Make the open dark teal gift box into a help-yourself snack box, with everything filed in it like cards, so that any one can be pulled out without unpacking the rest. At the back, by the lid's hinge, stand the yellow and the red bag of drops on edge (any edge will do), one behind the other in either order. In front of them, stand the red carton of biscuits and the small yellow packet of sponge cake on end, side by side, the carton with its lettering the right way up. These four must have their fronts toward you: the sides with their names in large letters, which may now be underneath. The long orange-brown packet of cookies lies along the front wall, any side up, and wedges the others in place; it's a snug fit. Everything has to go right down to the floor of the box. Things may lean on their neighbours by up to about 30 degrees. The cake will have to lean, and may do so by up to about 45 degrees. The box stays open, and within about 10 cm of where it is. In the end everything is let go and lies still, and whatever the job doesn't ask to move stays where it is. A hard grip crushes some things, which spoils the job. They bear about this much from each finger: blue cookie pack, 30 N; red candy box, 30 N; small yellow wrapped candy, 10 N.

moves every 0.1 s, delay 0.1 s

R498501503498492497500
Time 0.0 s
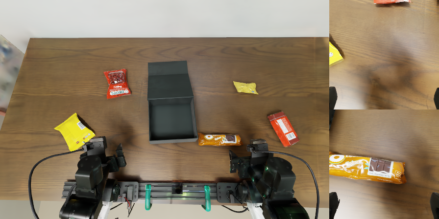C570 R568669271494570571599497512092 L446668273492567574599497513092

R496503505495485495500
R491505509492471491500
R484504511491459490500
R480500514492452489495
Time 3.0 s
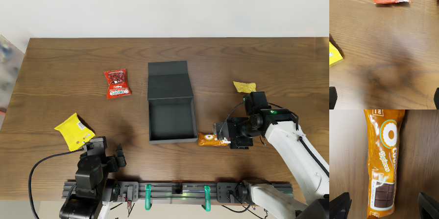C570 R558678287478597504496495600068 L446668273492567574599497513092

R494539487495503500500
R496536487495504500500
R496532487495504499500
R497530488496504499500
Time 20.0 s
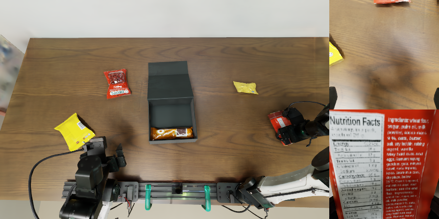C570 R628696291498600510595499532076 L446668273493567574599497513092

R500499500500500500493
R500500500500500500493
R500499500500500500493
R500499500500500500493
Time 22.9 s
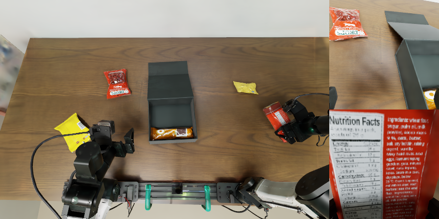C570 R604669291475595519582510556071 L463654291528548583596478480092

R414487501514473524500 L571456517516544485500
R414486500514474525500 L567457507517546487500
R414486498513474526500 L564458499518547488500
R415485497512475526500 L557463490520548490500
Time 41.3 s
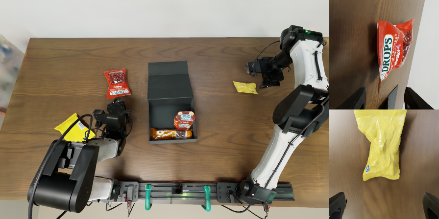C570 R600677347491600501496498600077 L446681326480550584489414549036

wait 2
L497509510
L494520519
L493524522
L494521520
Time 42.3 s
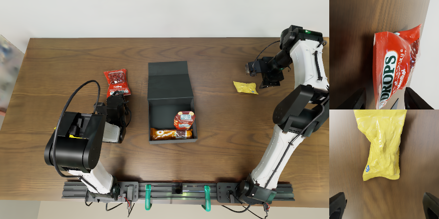C570 R600677347491600501496498600077 L443688338479549584486413547036

L498505511498502502500
L499504504498502502500
L501504499498502502500
L501504499498502502500
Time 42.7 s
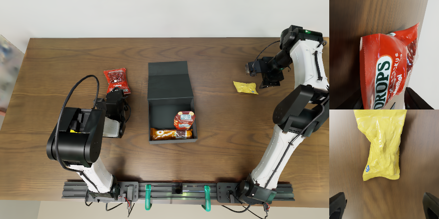C570 R600677347491600501496498600077 L442688342480549585486413547036

L501504498498501502492
L501504498498501502492
L500504499499501502490
L500503500499501501493
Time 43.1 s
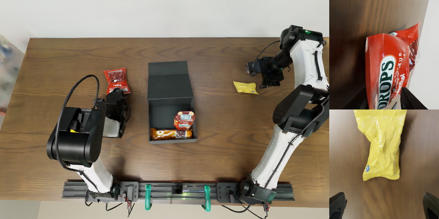C570 R600677347491600501496498600077 L442689341480550584488413548026

L500501500499500501491
L500497501501500500494
L500495502501500500491
L500493503501500500493
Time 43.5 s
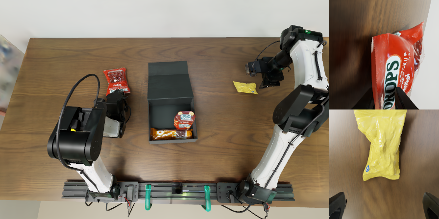C570 R600677347491600501496498600077 L442689341480551584489414549017

L499489504501500500491
L499486503501500500492
L498482504501500500485
L498478506502500499486
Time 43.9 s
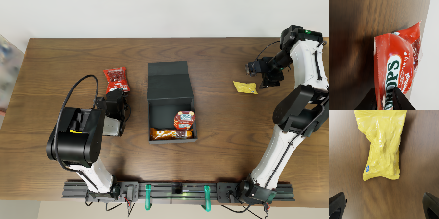C570 R600677347491600501496498600077 L442688342480552583489415551013

L498472508503500499488
L497466511504499500488
L497453514506499500489
L497441516507499500490
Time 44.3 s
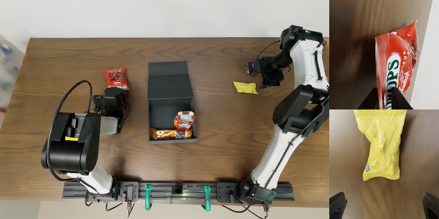C570 R600677347491600501496498600077 L441685343480556580489417555011

L497425518508499500490
L497414519509500499490
L498431515510500499490
L498453511510500500490
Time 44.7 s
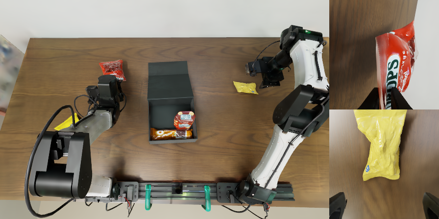C570 R600677347491600501496498600077 L441665347480554582489416553011

L499479504506500500490
L499489501
L500488501503500500490
L499488501503500500490
L499488501503500500490
L499489501
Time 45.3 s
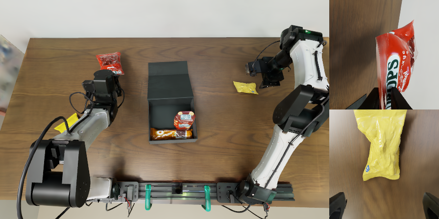C570 R600677347491600501496498600077 L440662348480552583489414550011

L500492501
L501496501
L500498501
L500498501
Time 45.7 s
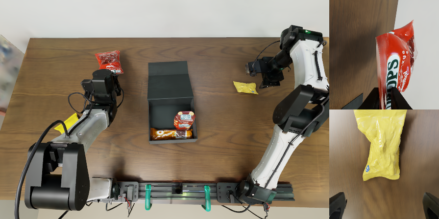C570 R600677347491600501496498600077 L440661348480550584489414549011

L500498501
L500498501
L500498501
L500498501
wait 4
L508496501498505506490
L515491503496511512490
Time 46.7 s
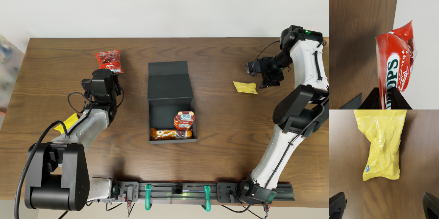C570 R600677347491600501496498600077 L440660348480551584490414550011

L527484504493521521490
L536480506491528528490
L544479505491534532490
L545480503491536534490
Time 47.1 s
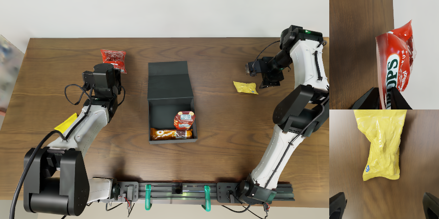C570 R600677347491600501496498600077 L448655349486556582521421557011

L543483499492537534490
L543484497492537535490
L542484495493538534490
L542484494494539534490
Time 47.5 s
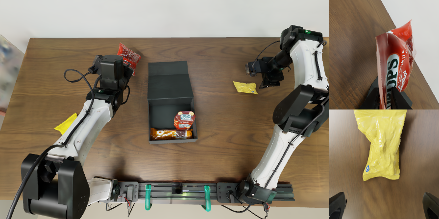C570 R600677347491600501496498600077 L460651348497563578565442549011

L541484491496540533490
L541484489496541533490
L541485486497541532490
L540485486498542531490
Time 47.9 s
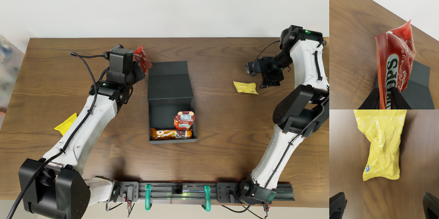C570 R600677347491600501496498600077 L471646344505569572594471521010

L538487483498542530490
L537487482498543529490
L537488480499544528490
L536490479499545527490
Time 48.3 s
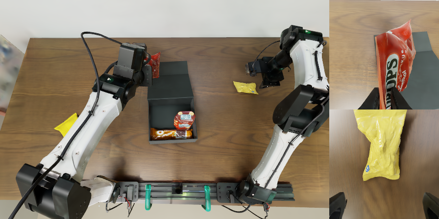C570 R600677347491600501496498600077 L481641337512575564598501480010

L535493477499545527490
L534495476499545526490
L533497475499546525490
L531500474498547524490
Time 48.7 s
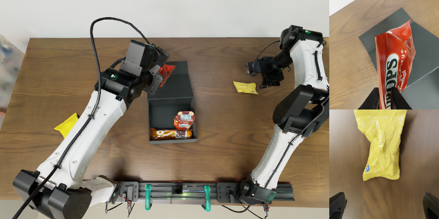C570 R600677347491600501496498600077 L489636328518581556577524440010

L530504473497547523490
L530506473497548523490
L527510476497543519490
L523511480497537516490
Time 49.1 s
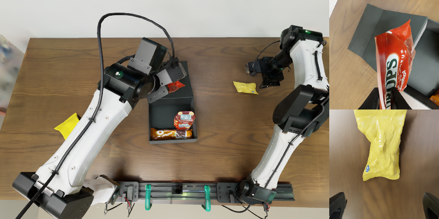C570 R600677347491600501496498600077 L495633319522587544536535414010

L518513486496528512490
L516513490496521509490
L513513494496513505490
L511513495496508503490
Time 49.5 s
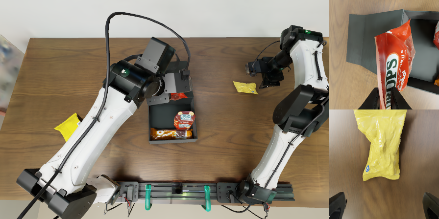C570 R600677347491600501496498600077 L497633316522589539512537408010

L510513497496505502490
L509514497496503501490
L509514497496503501490
L509514496495502501490
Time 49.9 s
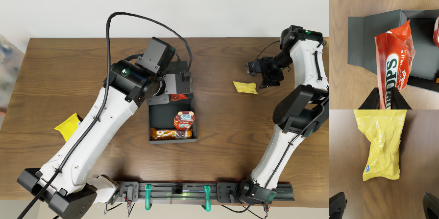C570 R600677347491600501496498600077 L497633316523589539510538408010

L508513497496502501490
L504509498497501500490
L501504498
L500503498
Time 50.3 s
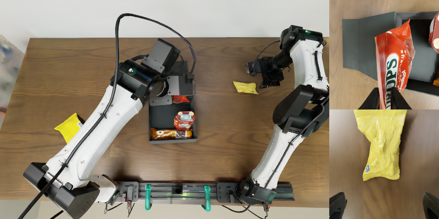C570 R600677347491600501496498600077 L499636315523590536508535407010

L499503499
L499503499
L499503499
L499503499
L499502499
hold
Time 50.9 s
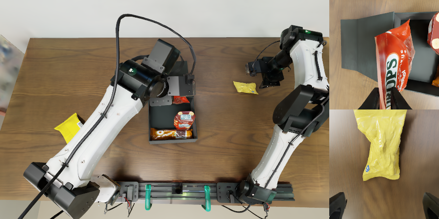C570 R600677347491600501496498600077 L499637315523591535507534406010

hold
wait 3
L506513501500500506490
L511527501500500512490
L511531501499500513490
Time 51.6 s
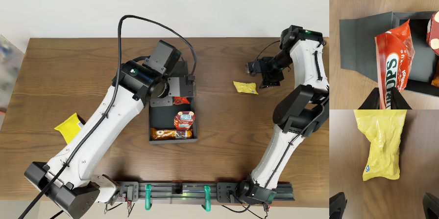C570 R600677347491600501496498600077 L502639314521591535504534406010

L506536507495499515490
L504534514493498514490
L505531518491499513490
L507522519492499510490
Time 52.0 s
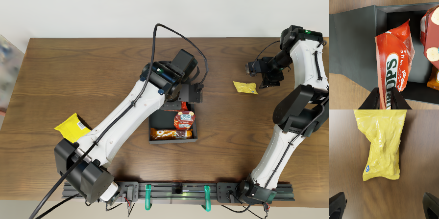C570 R600677347491600501496498600077 L505653315507597522499522403010

L507511517494500507490
L505507516497500505490
L503506514498500503490
L501507511499500503490
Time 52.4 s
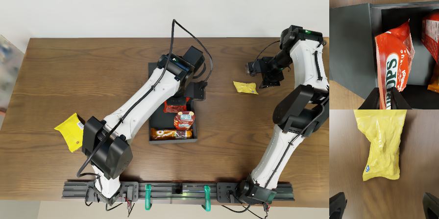C570 R600677347491600501496498600077 L508659319502599515498515401010

L501506510499500503490
L500502508
L499502508
L498502507
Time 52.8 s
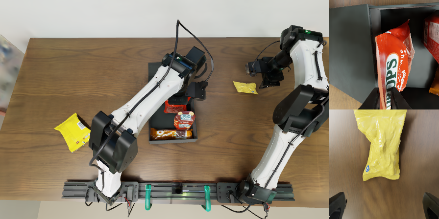C570 R600677347491600501496498600077 L508661319500599513498513401010

L498505507
L497508507
L497508506
L495508504499501503491
L495507503499501503490
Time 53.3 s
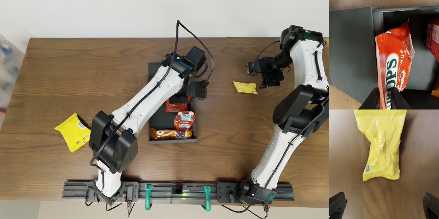C570 R600677347491600501496498600077 L509661320501599514498514401010

L495507503499500503491
L495505503
L495505503
L495504503
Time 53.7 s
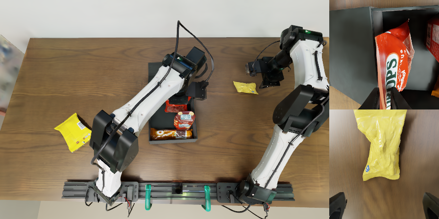C570 R600677347491600501496498600077 L509663320500599513498513401010

L496501503
L496500503
L497500503
L498499503
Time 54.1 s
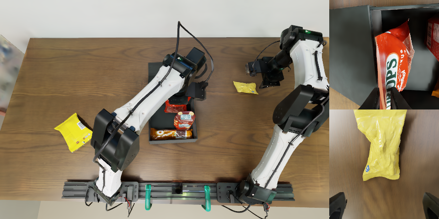C570 R600677347491600501496498600077 L508663321500599512497512401010

L499499502
L500499502
L500498502
L500498502
L500498501
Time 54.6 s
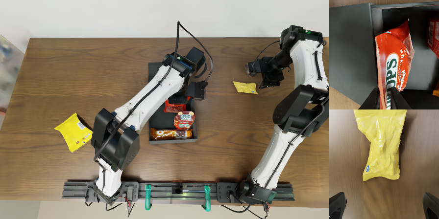C570 R600677347491600501496498600077 L508663321499599513497513401010

hold
hold
hold
L501499500500500500521
L501499500500500500521
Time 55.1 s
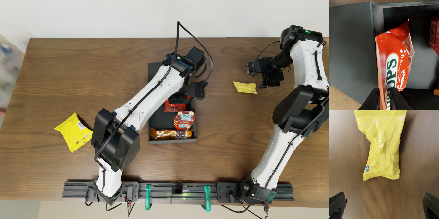C570 R600677347491600501496498600077 L508663321499599513497513401015

L501499500500501499515
L500502498
L500502498
L500502497
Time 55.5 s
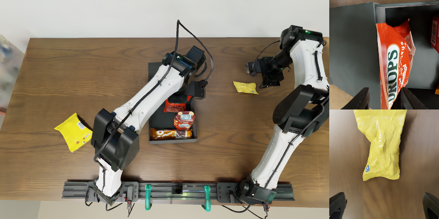C570 R600677347491600501496498600077 L508663322499599514497514401029

L500502497
L499502498
L499496497
L499490496
L500479496
L504468499
L506462502503500497500
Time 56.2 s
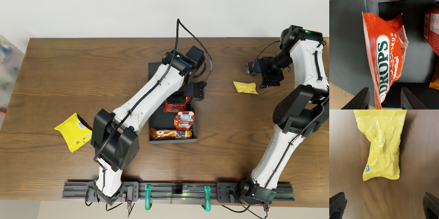C570 R600677347491600501496498600077 L506659319497599511496511401029

L507462502503500497500
L507469501503500498500
L507475501
L499487504501495498500
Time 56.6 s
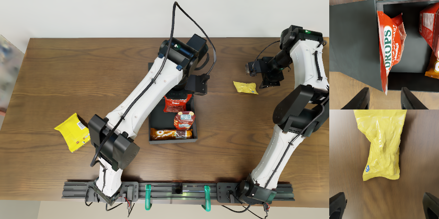C570 R600677347491600501496498600077 L506647319498599512497512401029

L492495508501491496500
L467501515499477493500
L443503521498465489500
L429500519499456485500
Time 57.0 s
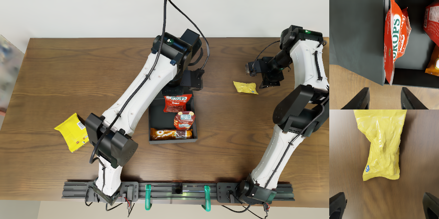C570 R600677347491600501496498600077 L496650324498600510514510402029

L428493513501454483500
L433492502501454482500
L437496498501454481500
L438500492501454481500
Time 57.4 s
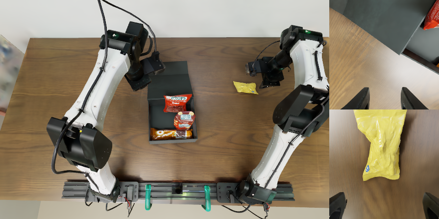C570 R600677347491600501496498600077 L469651328507599512561505421029

L440501488501454481500
L443502482502454481500
L445502480503454481500
L449503474504454481505
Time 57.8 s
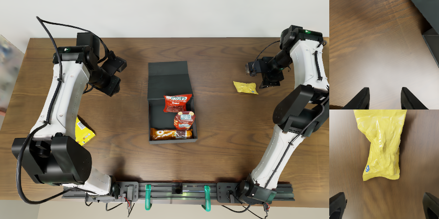C570 R600677347491600501496498600077 L445655323515597519592494461029

L451504472505455481505
L456505467506455480505
L459507466506455480500
L465508463507455480500
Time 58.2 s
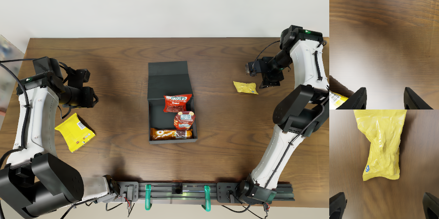C570 R600677347491600501496498600077 L425659312517593531597479510036

L469509463508456480500
L474510461509456480500
L477511460510456480500
L483513459512457480505
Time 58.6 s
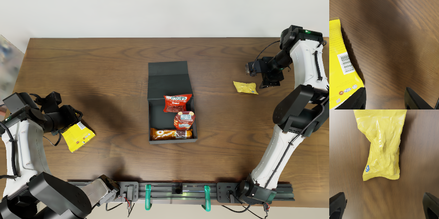C570 R600677347491600501496498600077 L412665297513588546576462552036

L486514460513457481505
L491515461514457481500
L494516463515458481500
L498517464517458481500
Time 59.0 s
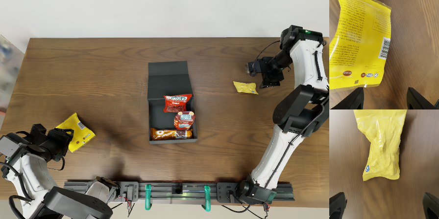C570 R600677347491600501496498600077 L406672282500581559536445575041

L501518466518458482500
L504515474517464484500
L506513481516470486500
L505507490514479490500
